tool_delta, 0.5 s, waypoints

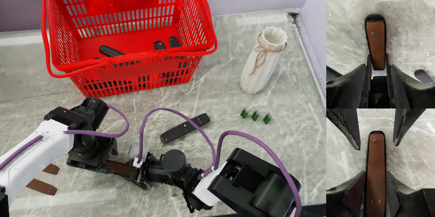R -108 852 226, -94 26 23, 23 0 97, 35. L -150 809 237, 4 100 1, 25 -2 97, 46. Camera 870, 0 90 44, 100 0 0

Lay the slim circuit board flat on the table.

R500500500500500500465 L495498534502504498500
